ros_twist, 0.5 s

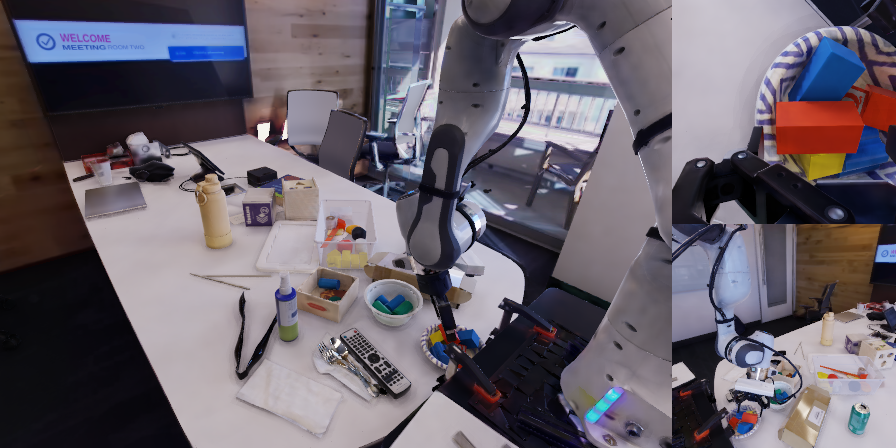R 315 -72 57, -37 -10 -92, -70 68 21, 88. Camera 18 530 663, 67 -57 -47, -65 -76 1

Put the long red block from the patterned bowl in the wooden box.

twist: {linear: {x: 0.001, y: 0.000, z: 0.000}, angular: {x: 0.00, y: 0.00, z: 0.00}}
gripper: {position: 0.088}
